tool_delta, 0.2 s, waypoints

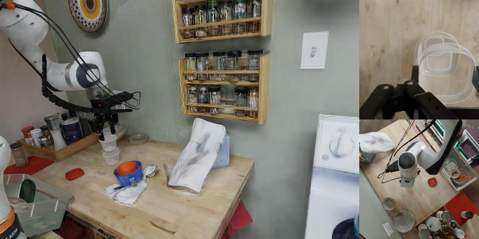R -340 362 890, 0 100 0, -48 0 -88, 62. Camera 496, -3 33 94, 100 9 0

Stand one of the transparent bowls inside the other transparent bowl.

R501500525500500498460
